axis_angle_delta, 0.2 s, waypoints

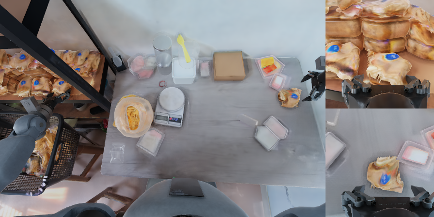R 514 -574 89, 1 0 -100, 99 -16 1, 99. L 517 656 116, 80 16 -58, 19 -98 -1, 91. Camera 155 11 873, 33 11 -94, 4 -99 -10

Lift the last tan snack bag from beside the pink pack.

right position: 0.1 0.0 -4.0; rotation: 0.92 -0.35 -0.16 0.4; gripper: 9.9
left position: -3.9 -0.9 3.5; rotation: -0.22 -0.79 0.57 0.6; gripper: 9.1
